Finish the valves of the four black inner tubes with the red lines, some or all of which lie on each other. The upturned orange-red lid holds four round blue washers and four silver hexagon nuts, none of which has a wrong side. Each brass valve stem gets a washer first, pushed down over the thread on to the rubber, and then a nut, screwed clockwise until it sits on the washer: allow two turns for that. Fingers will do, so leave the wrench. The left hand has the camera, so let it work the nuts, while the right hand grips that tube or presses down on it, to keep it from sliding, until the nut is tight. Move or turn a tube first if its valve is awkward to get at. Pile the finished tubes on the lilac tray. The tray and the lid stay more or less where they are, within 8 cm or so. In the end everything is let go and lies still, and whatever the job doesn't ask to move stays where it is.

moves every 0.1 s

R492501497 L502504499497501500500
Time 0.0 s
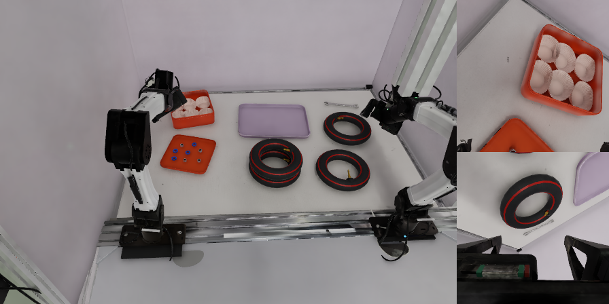C546 R625696483489574566414459531091 L436689497489567574583465544090

R484503493 L504507498494503500500
R465506484498500500494 L509517494487507501488
R451506478498502499494 L514523493480510502488
R441504473498504499491 L518525492476514502481
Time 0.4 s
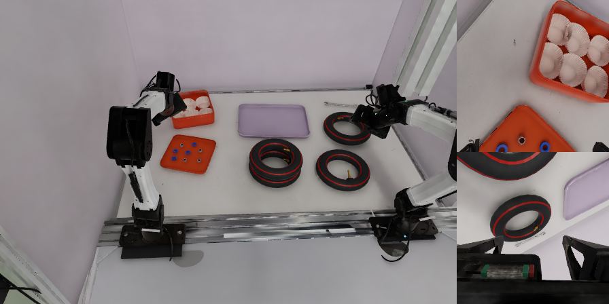C546 R611699478484577562412461526085 L438696495491576564585472545077

R440504471498507499495 L520525491474516503489
R444507471498510499492 L523527486472518502483
R446508472498512498495 L524530483470519502489
R445509475498513498492 L524530481469519502483
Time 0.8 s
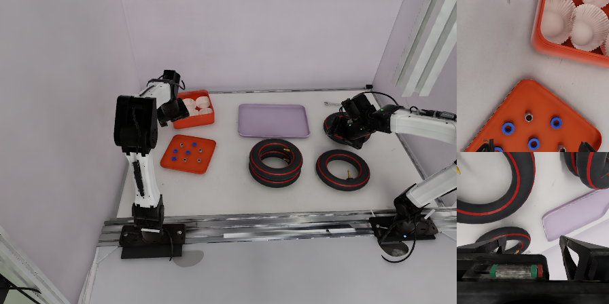C546 R588703466484580557410464525076 L443706493497590543591485539057

R443503479499513498495 L523530480469519502489
R445498483501513500493 L522528479470518502485
R448497484502513500500 L521525479472517502491
R459498487502512500495 L517520480475515502489
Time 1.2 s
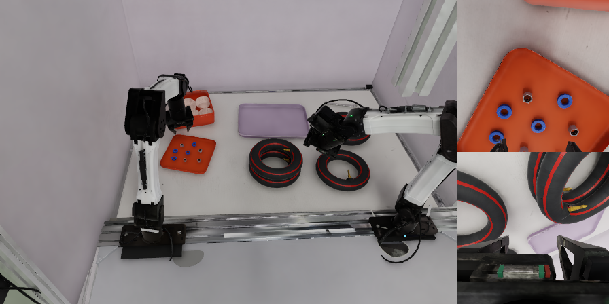C546 R567707457487583554410467529068 L449716490500599516596496528040

R467497490502511500500 L514515482479513501494
R480495496502509500500 L510508485484510500494
R488494499503508499500 L508503487488508500500
R496493502503506499500 L506498490492506500500
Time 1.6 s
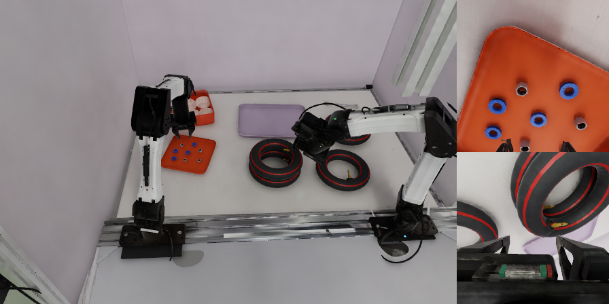C546 R559708454489584554412467533066 L451721488499600503598500521033

R500493504504505499500 L505495493495504500500
R502492505504504499500 L505494495497503499500
R502492506504504499500 L504495496497503499500
R502492505504503499500 L504495497498503499500
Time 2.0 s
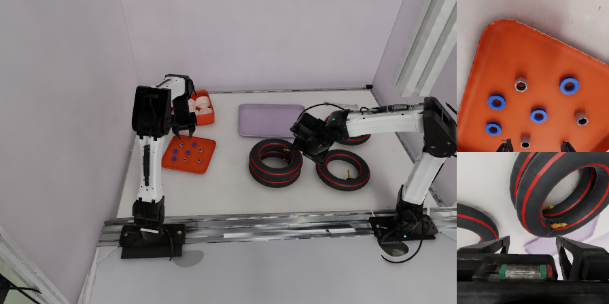C546 R559708454490583554413466535066 L451721486499600501598501519033

R502492505504503498500 L504495497498503499500
R501493505503502499500 L503496498
R501495503 L503497498
R501499502 L502499498
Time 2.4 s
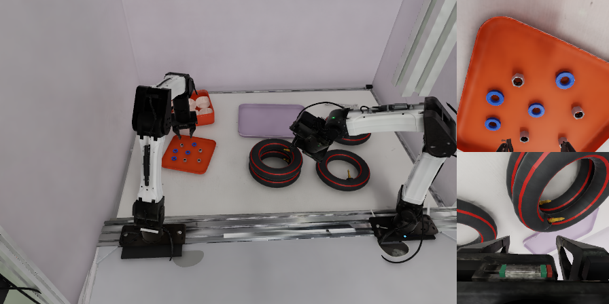C546 R559706455491582557413466536066 L452719486500600500598500517033

hold
hold
hold
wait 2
R497510495500501500500 L500514496500502500500
